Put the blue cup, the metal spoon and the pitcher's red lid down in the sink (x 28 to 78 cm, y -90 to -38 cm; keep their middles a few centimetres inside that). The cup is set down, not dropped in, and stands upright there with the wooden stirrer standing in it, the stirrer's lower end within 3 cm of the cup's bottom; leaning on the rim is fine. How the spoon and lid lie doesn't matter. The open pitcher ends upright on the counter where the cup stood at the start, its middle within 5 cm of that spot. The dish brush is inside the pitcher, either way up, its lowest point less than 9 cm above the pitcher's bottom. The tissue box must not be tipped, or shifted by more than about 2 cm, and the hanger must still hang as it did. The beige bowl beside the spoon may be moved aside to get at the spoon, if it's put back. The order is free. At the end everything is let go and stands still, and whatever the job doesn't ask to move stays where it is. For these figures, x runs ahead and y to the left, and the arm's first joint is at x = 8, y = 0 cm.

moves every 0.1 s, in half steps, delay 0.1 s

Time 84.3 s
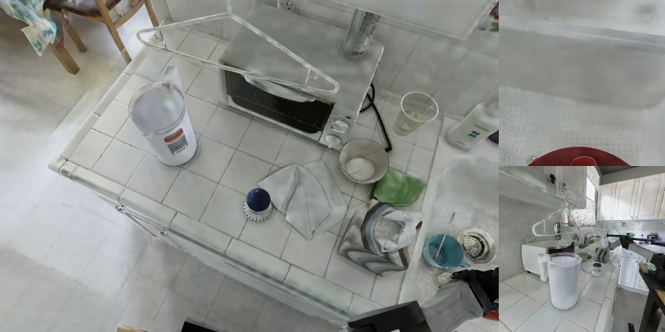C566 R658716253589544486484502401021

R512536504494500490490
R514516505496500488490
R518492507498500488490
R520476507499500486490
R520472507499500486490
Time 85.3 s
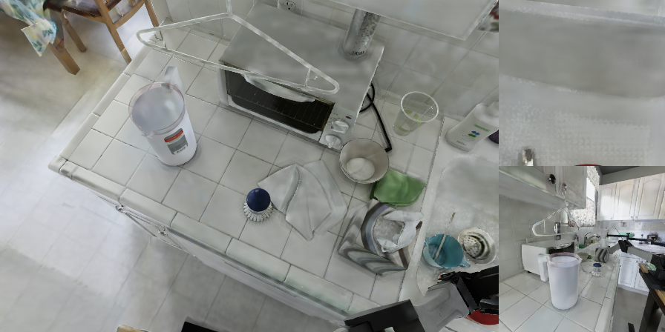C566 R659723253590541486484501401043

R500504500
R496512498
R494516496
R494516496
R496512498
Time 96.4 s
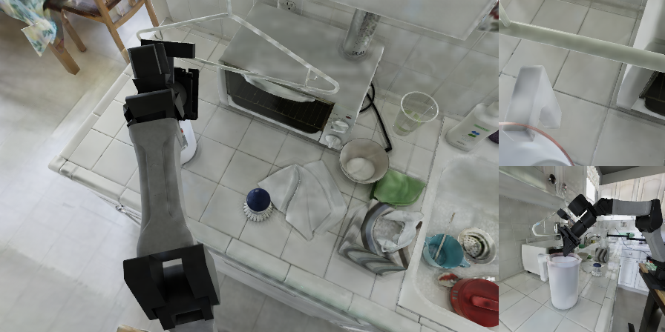C566 R459653352503569572600504492042

R504524506498502500460
R504522504496502500460
R500514502498500500473
R500506500498500500492
R502506498498502498492
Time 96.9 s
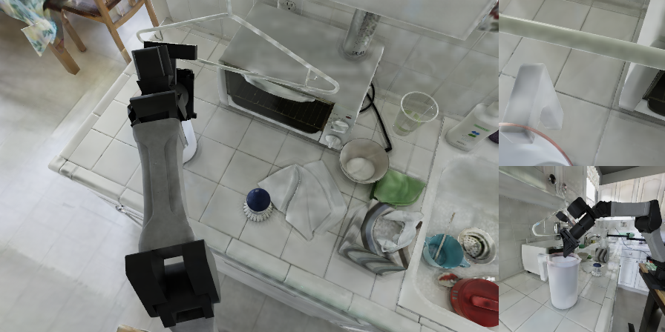C566 R459655354502569572600505493008

R502506498498502498492
R502506498
R502506498
R502506498
R502506498
R502506498
R502506498
R502506498
R502506498
R502506498
R502506498
R502506498
R502504498
R502504498
R504504498
R504504498
R502504498
R502504498
R502504498
R502504498
R502504498
R502496494
R502488492
R502478490
R502470490
R502470490
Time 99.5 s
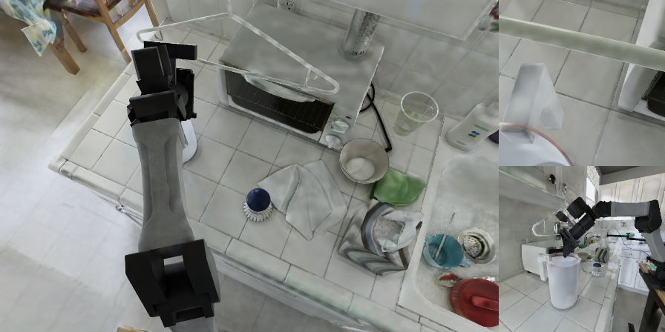C566 R459655354502569572600505492008

R500472488
R503472486
R502472488
R502472488
R502472488
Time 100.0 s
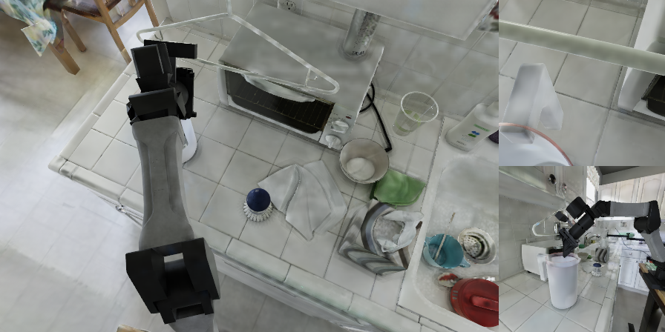C566 R459655354503570571600504491008

R500472490
R498474494
R496476498
R496476502506496502492
R496478502506496502492
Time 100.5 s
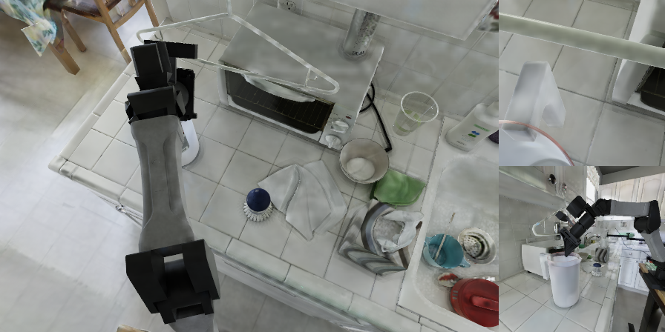C566 R460655352504572570600503491008

R496478502506496502492
R496478502506496502492
R494478502506498502492
R494480502506498502492
R496480502506498502492
R498480504506498502492
R498482504506498504492
R496482504506500504492
R496484504506500504492
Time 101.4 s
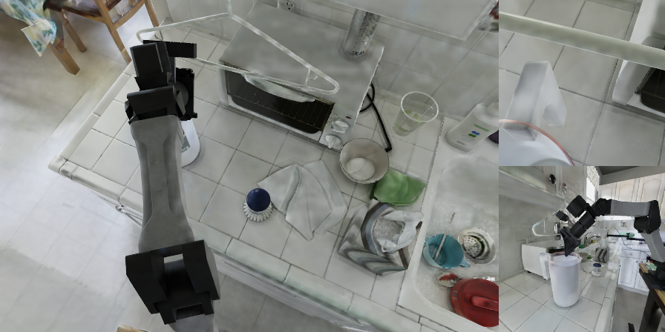C566 R460654352504572570600502492008

R496486504
R498490504
R498496504
R498500506
R498500506
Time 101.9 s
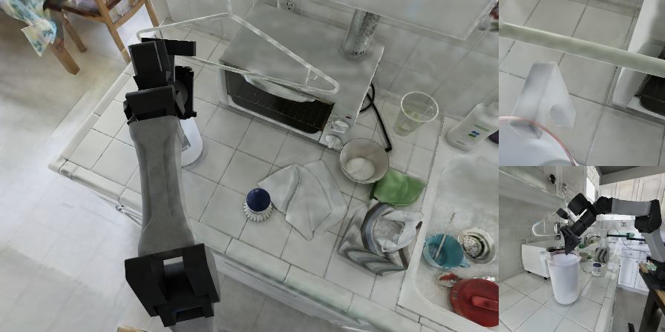C566 R460652352503571571600503492007

R498500504
R478494495502496502493
R459486484504492502493
R443484474504488502493
R427482467504484502493
R419484469506482502493
R423490471506482502493
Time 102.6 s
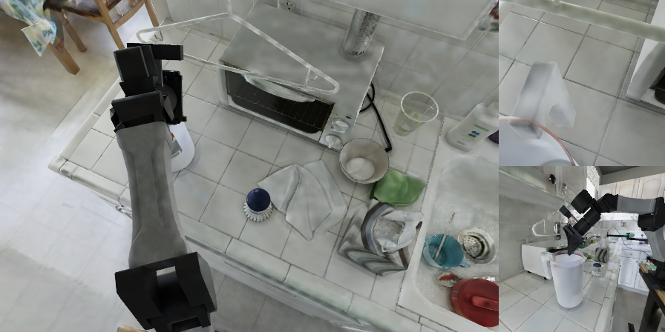C566 R453651347499571571600503498007

R429500473504484502493
R433504473502484502493
R439506480504486502493
R443508484504486502493
R458512492504490502493
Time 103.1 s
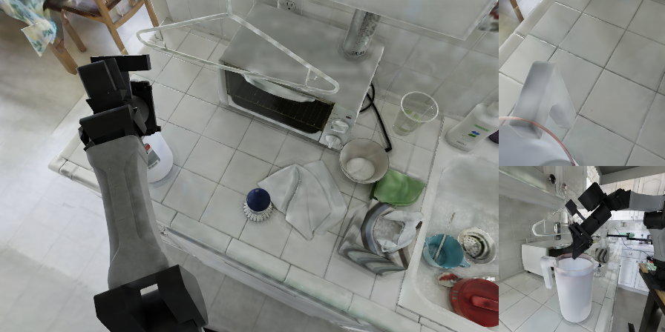C566 R439651340490570570599504510007

R472516499506494502493
R486526501502498500493
R494532498500500498493
R494522502
R494520500
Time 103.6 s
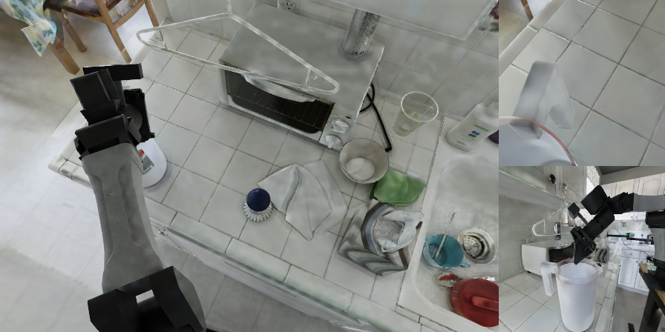C566 R437654339488569571599505512007

R494520500
R494520500
R494520500
R494520500
R494518498
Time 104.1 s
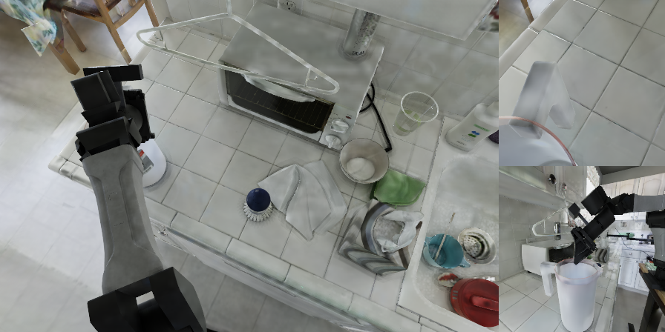C566 R437654339488569572599505512007

R496518498
R498518498
R502518498
R504516498
R502516498
R502516498
R504516498
R504514498
R502514498
R502514498
R502514498
R502514498
R502514498
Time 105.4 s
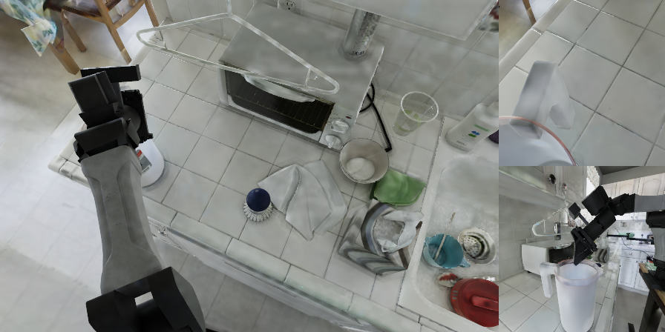C566 R436654339488568572599505513007

R502512498
R500512498
R500510498
R500508496
R498506496
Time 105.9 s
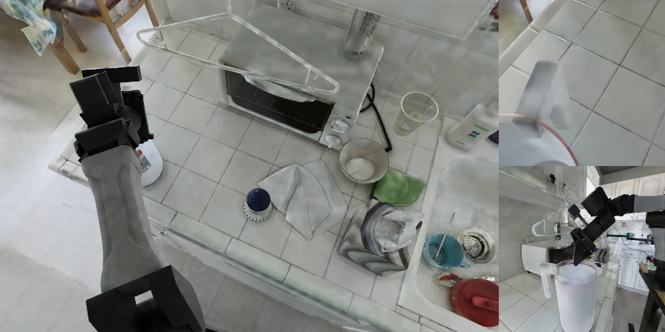C566 R436655339489569572599504512007

R498506496
R498506496496498500536
R498506496496498500536
R498506496498498500532
R500490498500498502510
R500476502
R498472504506498504500
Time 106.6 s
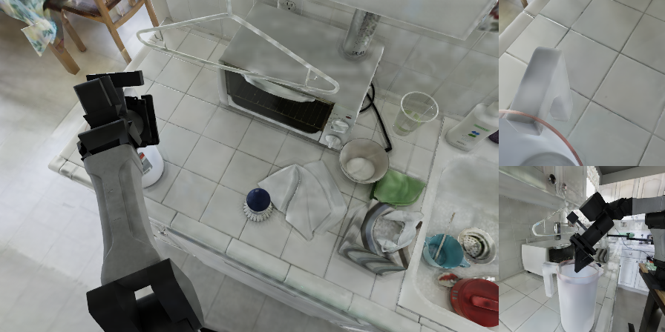C566 R436659338490572569599503512044

R498472506508500502500
R500472506508500502500
R500472506508500502500
R500474506508500502500
R500474506508500502500
R500474506508500502500
R500474506506500502500
R500476506506500502500
R500480504
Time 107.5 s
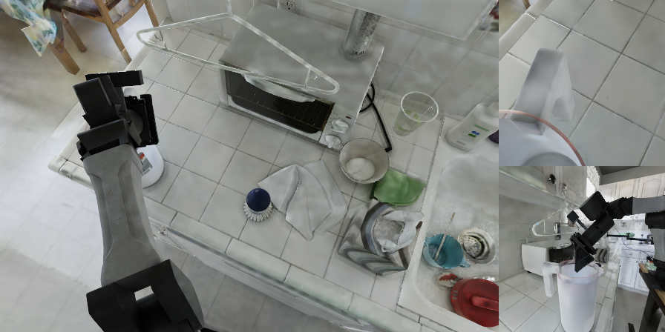C566 R436657339489571570599504512044

R502492500
hold
R502506502
R500508500
R500508500
R500508500
R500508500
R500508500
R500506500
R500508500
R500506500
R500506500
R500506500
R500506500
R500506500
R500506500
R500506500
R500506500
R500506500
R502470496506500502500
R504436490514500507500
R507396482522500511500
R511356472530500513500
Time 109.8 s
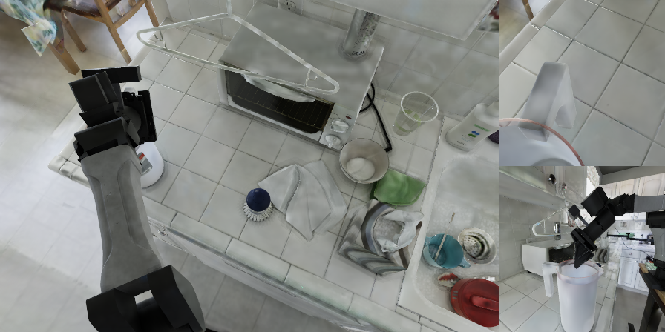C566 R436653338488568572599505513044

R536366451526502513507
R560398436518504509507
R595466422502510502517
R621518421490514498511
R631554421482516493518
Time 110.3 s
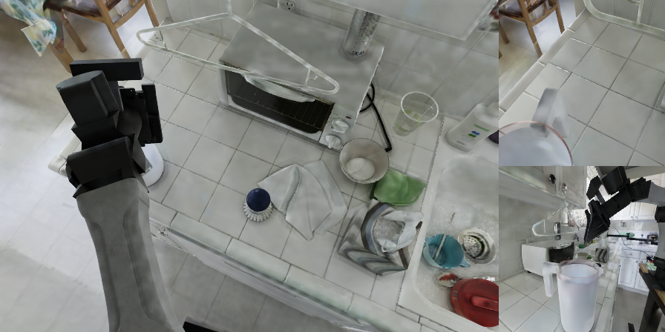C566 R448635327488560579599508509064

R629564423482516493509
R621564425486514493507
R617562426488512494500
R615564434492510494500
R612568440492510494500
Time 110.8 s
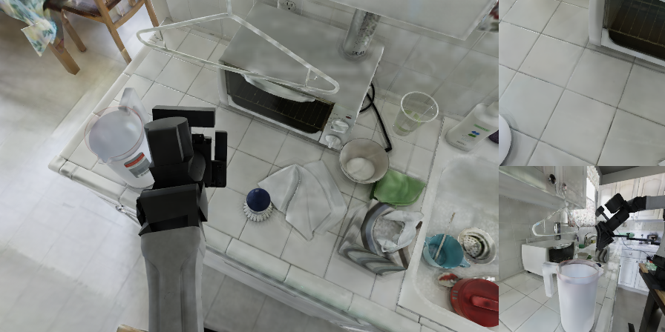C566 R473649312500570572600504496074

R610578438490512494500
R608582436488514496500
R588568445490512498500
R568552457492512498500
R533522479
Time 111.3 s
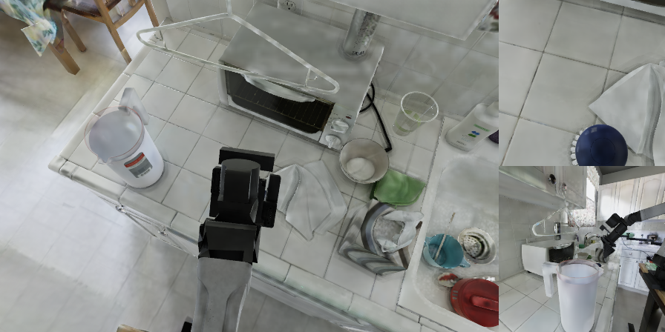C566 R496666298510578562599500483074

R512502494
R502492500506498500500
R500492500506498500500
R500494498
R500494498
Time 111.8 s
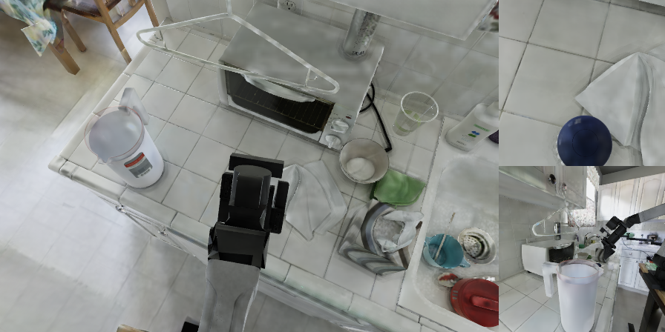C566 R499668297511578561598500482074

R500496496
hold
R502504496
R502504498
hold
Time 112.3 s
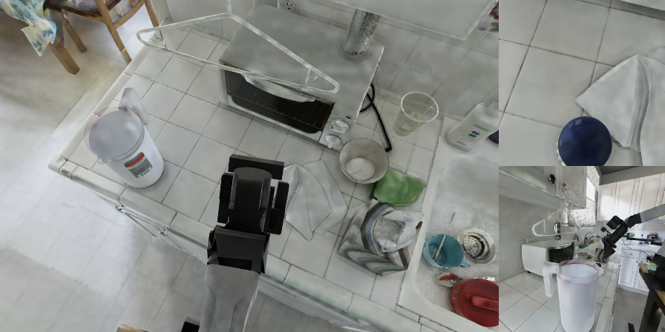C566 R499667296511577562598500482074

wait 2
R507518524504500500500
R514534549506502498500
R516560559
R516582559496502500500
R514584547494502502500
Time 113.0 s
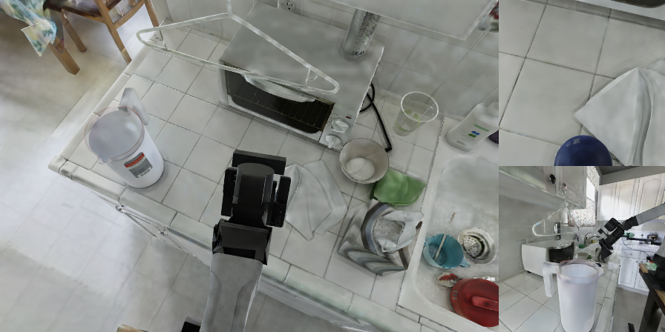C566 R500672302512576564598500482074

R512576542494502502500
R509560534496502500500
R505550526494500502500
R503534516
R502520512
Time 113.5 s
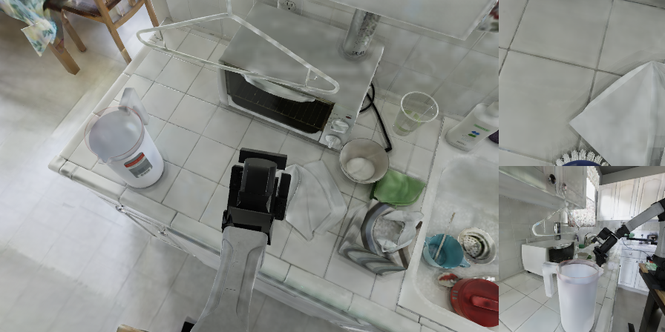C566 R502685307511579560598500481074

R502510510
R502508510
R502508510
R502510508
R502508508498500500460
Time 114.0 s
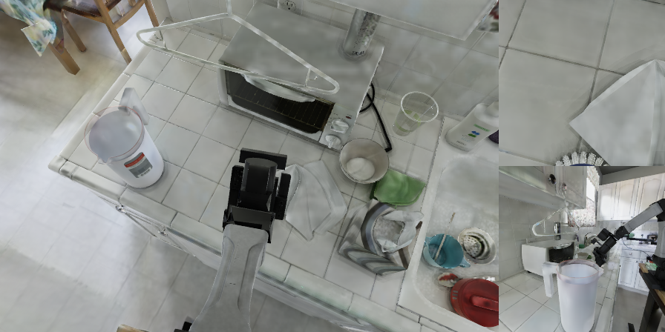C566 R502686308511579560598500482074

R502500508500500500460
R502492510502500498460
R502492508502502498460
R502492506502502498460
R502494504502502498460
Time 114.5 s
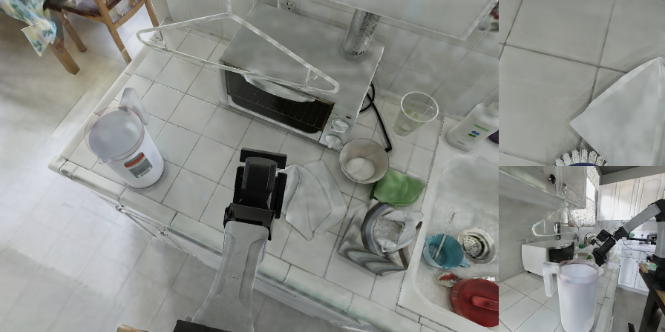C566 R502687308511580559598501482055

hold
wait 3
R500466496
R498434492
R480404493502496500490
R460386490502492502490
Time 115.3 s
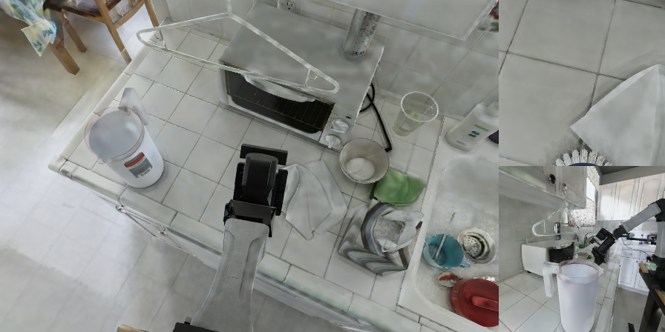C566 R502683310511579560598501482055

R428380489502484502490
R402386486498478504490
R391392480496474504490
R391392476496474504490
R397388474498474504490
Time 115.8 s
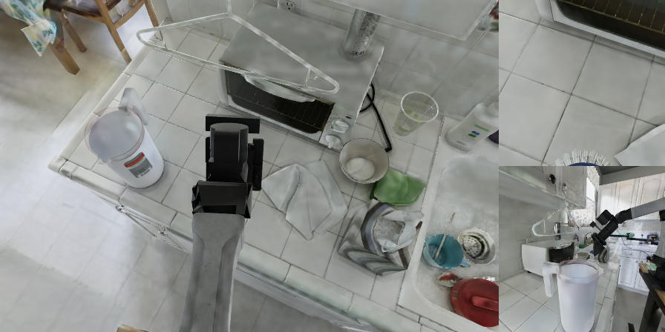C566 R487659316502574567600501496055

R399384476498476504490
R397384482500474504490
R396394488498474502490
R388426502494474502490
R382454510490472500490
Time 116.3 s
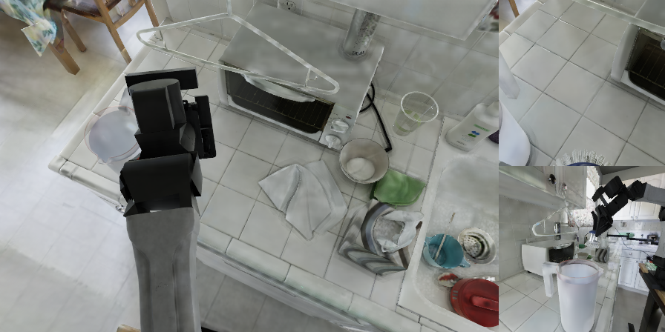C566 R462626321485563576598502518055

R375490521490472498490
R371512529492472496490
R375536533492474496490
R378548537492476494490
R405548530494482494490
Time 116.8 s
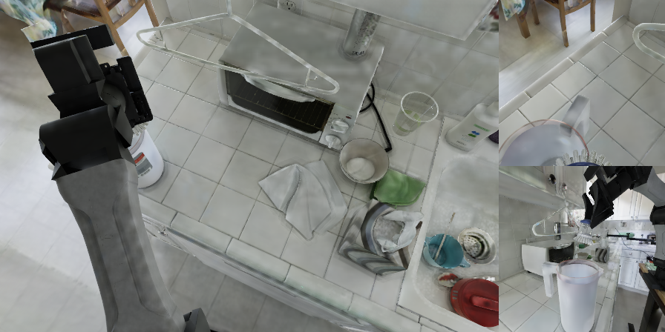C566 R437622330470561573593502536055

R427538525494486496490
R464524509496492496490
R488508502498496496490
R500508490496498496490
R502506490496498496490
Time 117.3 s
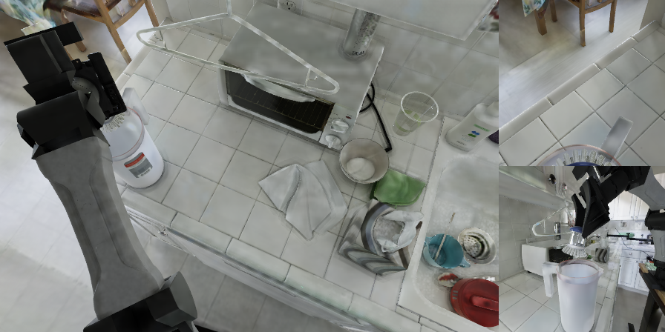C566 R424627335466562571591502542055

R502506490496498496490
R502506490496498496490
R502508490496498496490
R500508492
R500506494
R500504496
hold
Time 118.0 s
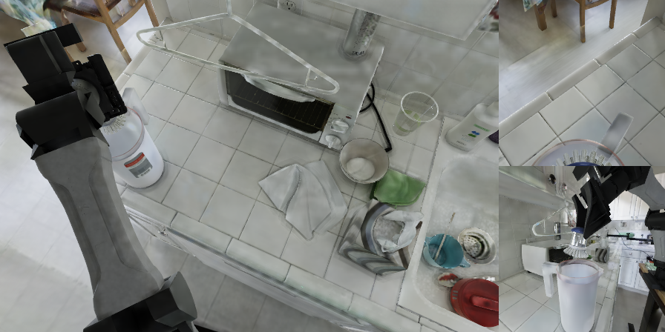C566 R425628334466564569590501543055

hold
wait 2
R496522506496500498490
R492544510490500496490
R489570514484500491490
R489590516480500489490
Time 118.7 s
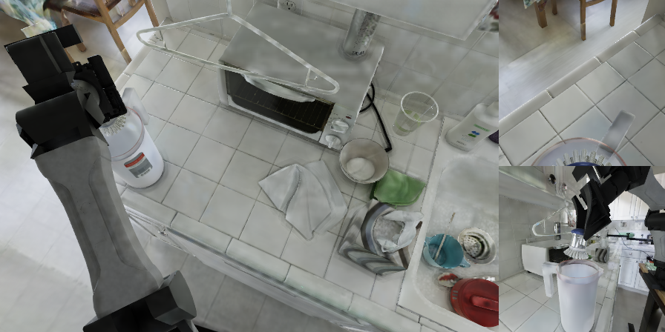C566 R424631335467565568590501543055

R491598514478500489490
R495594514480500491490
R498584512484500491490
R498576510486500493490
R500570508488500494490
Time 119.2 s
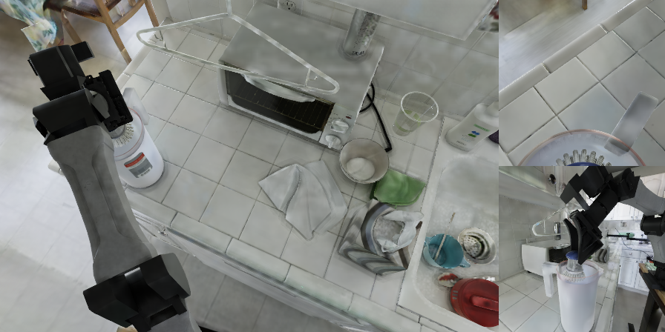C566 R422646337470574561590501544055

R500572508488500494490
R500574508488500494490
R498574510488502496490
R498560510492502496490
R498544508
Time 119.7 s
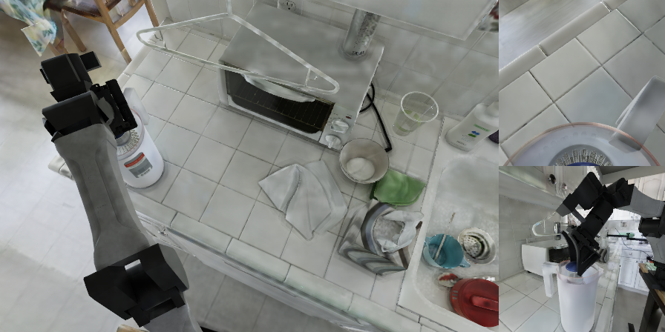C566 R422654337472578556590501544055

R500530508
R498522508
R498520510500502500514
R498520510500502500511
R498518508500500500510
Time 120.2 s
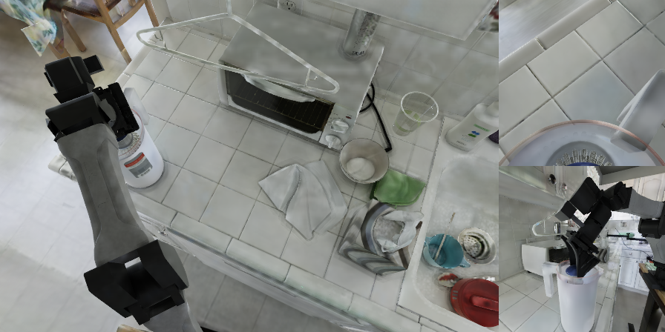C566 R422657337473579555590500544061

R498516506
R500516502
R502510500
R502508498
R502504498
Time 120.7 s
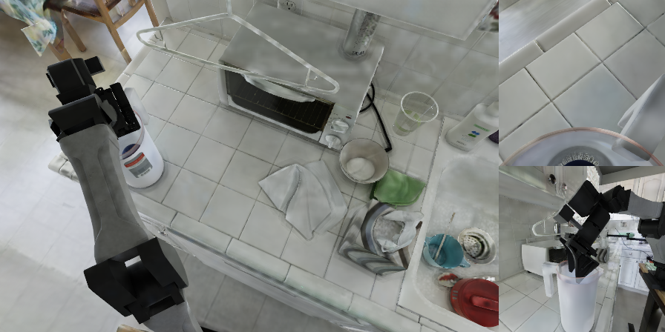C566 R422658338473579555590500544063

hold
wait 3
R502460494508500504500
R506420490514500509500
R509378482524500513500
R511334476531500517500
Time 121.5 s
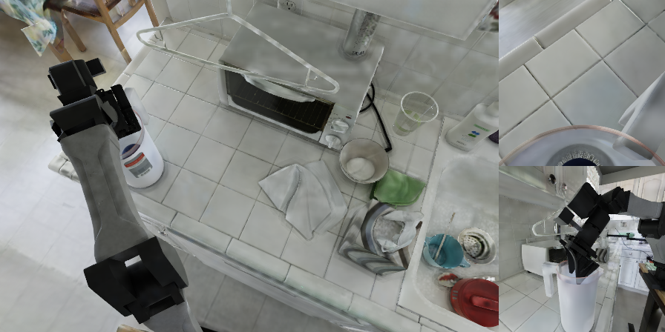C566 R422659338473579555590500544063

R520288457541500522500
R528262443547500524500
R543314412533500517506
R554376392520500511506
R558448382502500502506
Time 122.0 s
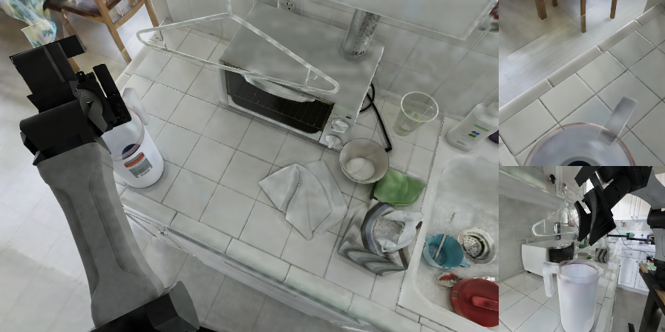C566 R428628326467565569590500544069

R556490388494500498500
R543506412490500498505
R537508425490500498500
R524490451
R517482463
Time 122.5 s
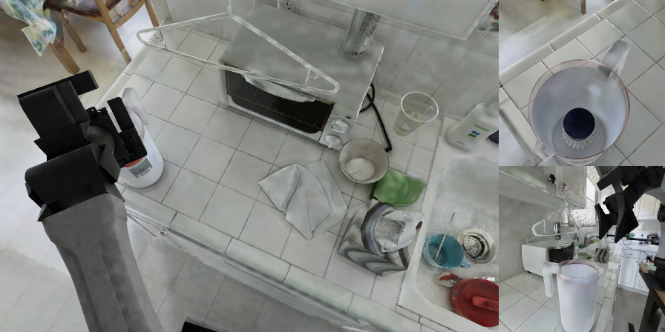C566 R435632312469571564590500544073

R511474470
R511474472
R511474472
R509476476
R507484484
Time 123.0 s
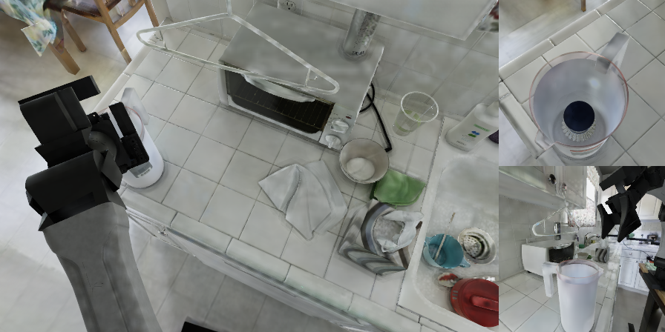C566 R436629309469570564590500544073

R502498492
R500508498
R498510500
R498508502
R498506504
